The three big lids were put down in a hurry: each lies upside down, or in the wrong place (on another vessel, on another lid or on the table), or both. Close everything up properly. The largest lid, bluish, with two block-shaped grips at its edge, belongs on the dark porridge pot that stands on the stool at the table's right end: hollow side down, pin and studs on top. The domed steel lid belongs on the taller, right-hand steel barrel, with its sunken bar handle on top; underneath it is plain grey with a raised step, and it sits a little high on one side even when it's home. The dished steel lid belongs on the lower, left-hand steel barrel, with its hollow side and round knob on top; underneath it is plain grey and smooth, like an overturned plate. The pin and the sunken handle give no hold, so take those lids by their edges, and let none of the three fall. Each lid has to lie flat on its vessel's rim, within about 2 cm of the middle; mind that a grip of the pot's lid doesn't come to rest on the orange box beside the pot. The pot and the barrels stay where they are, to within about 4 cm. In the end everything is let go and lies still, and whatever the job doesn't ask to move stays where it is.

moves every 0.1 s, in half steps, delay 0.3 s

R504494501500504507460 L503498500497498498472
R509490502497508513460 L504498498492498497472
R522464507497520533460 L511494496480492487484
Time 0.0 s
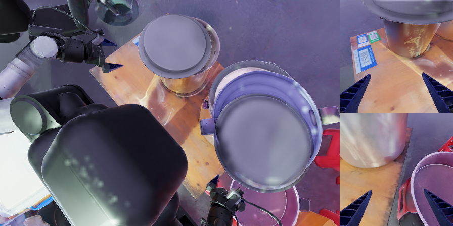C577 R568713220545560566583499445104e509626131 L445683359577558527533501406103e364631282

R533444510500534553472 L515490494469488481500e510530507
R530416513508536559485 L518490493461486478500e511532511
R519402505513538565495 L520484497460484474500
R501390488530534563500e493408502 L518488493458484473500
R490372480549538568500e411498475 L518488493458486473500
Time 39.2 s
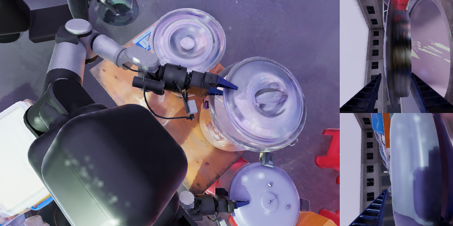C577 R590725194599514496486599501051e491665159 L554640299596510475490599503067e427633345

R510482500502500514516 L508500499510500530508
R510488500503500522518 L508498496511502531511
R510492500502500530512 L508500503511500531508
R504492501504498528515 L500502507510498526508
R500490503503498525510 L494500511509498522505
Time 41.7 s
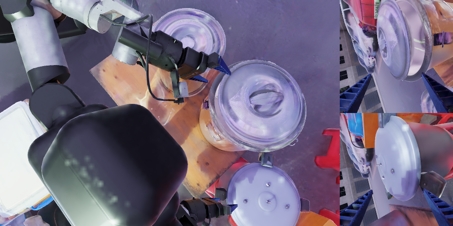C577 R567719195587549496451587503101e473648149 L540633308584550478452587513101e419592346

R503496500
hold
hold
hold
hold
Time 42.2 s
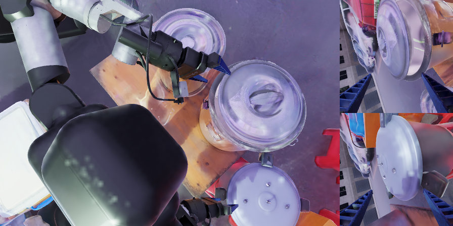C577 R568719195588548496452588503101e473648149 L540634308584550478452587513101e419592346

hold
hold
hold
hold
hold
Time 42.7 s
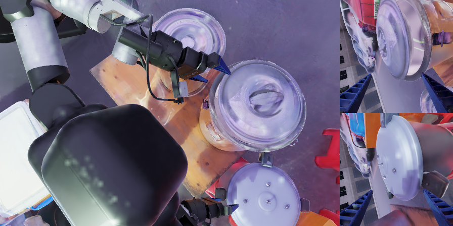C577 R568719195588548496452588503101e473648149 L540634308584550478452587513101e419592346

hold
hold
hold
hold
hold
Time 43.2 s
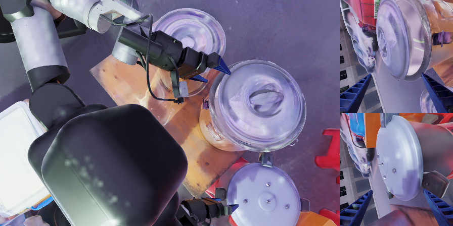C577 R568719195588548496452588503101e473648148 L540634308584550478452587513101e419592346

done
